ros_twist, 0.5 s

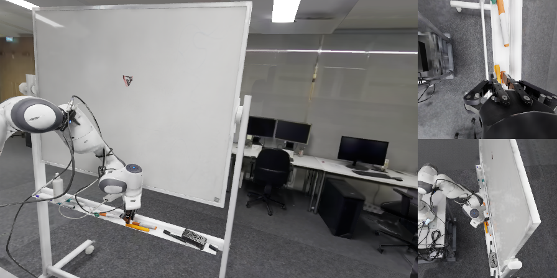R 533 -121 42, 19 20 -96, 98 -2 19, 24. Camera -185 -739 702, 93 30 -20, 33 -94 11

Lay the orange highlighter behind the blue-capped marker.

twist: {linear: {x: 0.006, y: 0.018, z: -0.023}, angular: {x: 0.00, y: 0.00, z: 0.02}}
gripper: {position: 0.024}
